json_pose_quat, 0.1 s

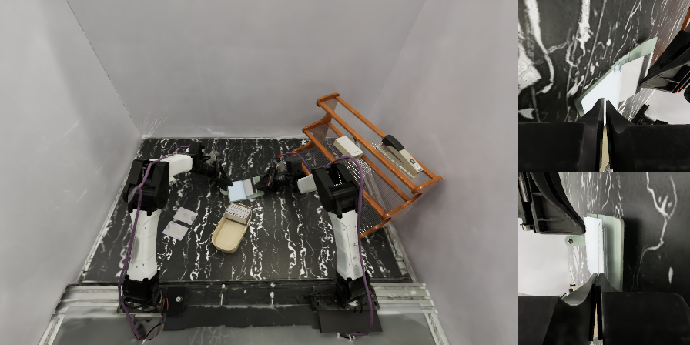R 430 -23 27, 29 89 -35, 5 -38 -92, 0. L 452 92 23, 17 -76 -63, 14 -61 78, 0. Camera -110 -20 812, 62 -2 -79, -1 -100 1
{"right": {"position": [0.430, -0.023, 0.027], "rotation": [0.555, -0.819, 0.061, -0.133], "gripper": 0.000}, "left": {"position": [0.452, 0.092, 0.023], "rotation": [0.429, 0.897, 0.099, 0.046], "gripper": 0.000}}

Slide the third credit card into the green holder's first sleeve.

{"right": {"position": [0.430, -0.019, 0.036], "rotation": [0.570, -0.808, 0.048, -0.140]}}
